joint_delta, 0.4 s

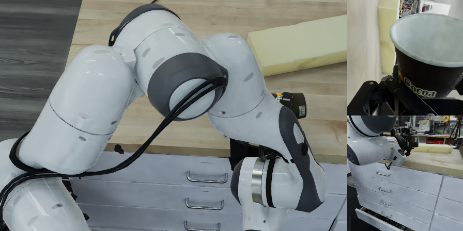R joints -16 36 -17 -131 129 89 -79, 612 -147 279, 92 40 1, -5 8 100, 73. Camera -206 -460 1298, 48 39 -79, 63 -78 0

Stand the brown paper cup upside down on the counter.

R474635491618521338220499
